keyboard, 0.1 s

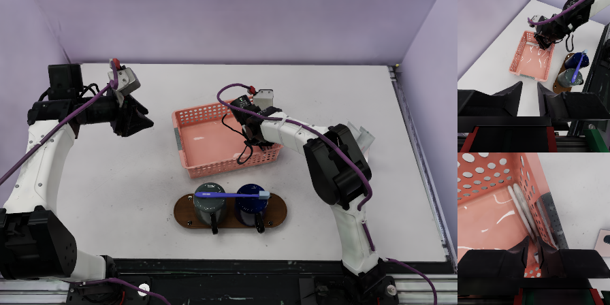R 98 925 608, 24 77 59, 97 -16 -18, 21. L -203 687 518, 80 41 43, 47 0 -88, 34. Camera 952, -1 86 52, 100 1 0

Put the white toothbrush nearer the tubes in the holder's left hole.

R> r1 x1
